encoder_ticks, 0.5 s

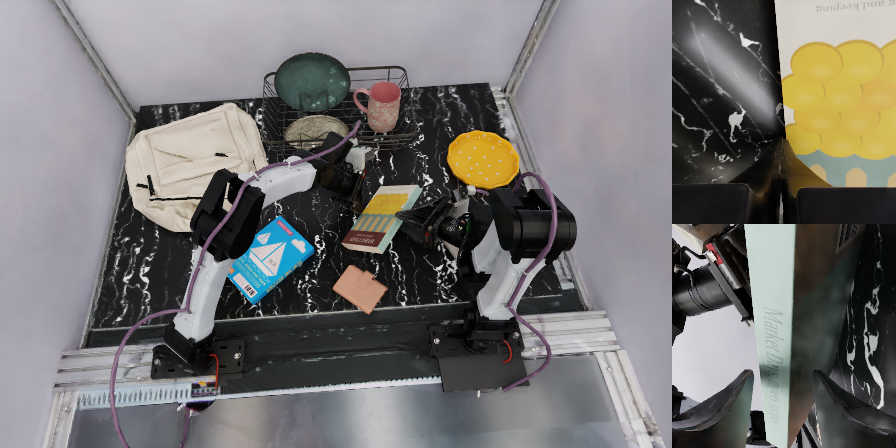R joints -6 103 7 80 -51 76, 276 -177 80, 68 71 -17, -9 -15 -98, 42. L joints -40 133 98 -26 24 -13, 351 -83 18, 9 -61 -79, -59 -67 45, 0. Camera -188 -5 932, 48 -1 -88, -7 -100 -2
1985,3225,2133,2963,1472,2914,42,1593,3557,3167,1755,2325,1905,0

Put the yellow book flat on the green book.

2005,3140,2133,2868,1502,2917,56,1601,3563,3167,1771,2330,1911,0
